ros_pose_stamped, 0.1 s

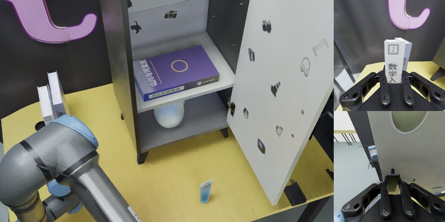R 268 -223 557, -2 82 -57, 100 3 0, 33. L 756 441 179, 97 -1 -23, -1 -100 1, 37. Camera -190 322 1307, 60 -20 -77, -32 -95 0
right_pose: {position: {x: 0.2684, y: -0.2227, z: 0.5572}, orientation: {x: -0.618, y: -0.636, z: -0.324, w: 0.331}}
right_gripper: {position: 0.0327}
left_pose: {position: {x: 0.7555, y: 0.4411, z: 0.1787}, orientation: {x: 0.783, y: -0.001, z: 0.622, w: 0.006}}
left_gripper: {position: 0.0375}

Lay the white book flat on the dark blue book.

right_gripper: {position: 0.0000}
left_pose: {position: {x: 0.7438, y: 0.4475, z: 0.1897}, orientation: {x: 0.786, y: 0.040, z: 0.616, w: -0.029}}
left_gripper: {position: 0.0002}
